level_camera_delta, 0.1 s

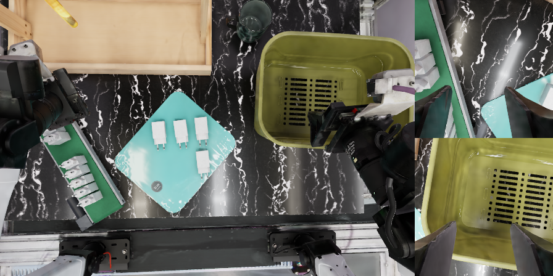R 253 459 55, -8 62 78, 99 0 10, 57. L -293 557 77, -20 88 42, 94 5 34, 56. Camera 741, 4 100 1, 100 -4 0

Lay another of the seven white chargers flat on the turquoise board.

R500500500500500500499 L472497493488501492501
